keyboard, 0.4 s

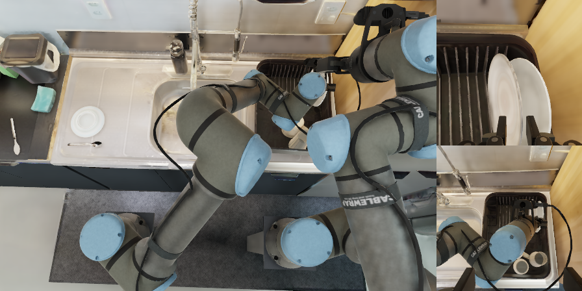R 284 606 385, 0 89 46, 100 1 -3, 88. L 371 1023 575, 35 81 46, 93 -28 -22, 23. Camera 1204, -1 95 31, 100 1 0

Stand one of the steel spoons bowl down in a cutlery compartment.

L> a9 r20 s12
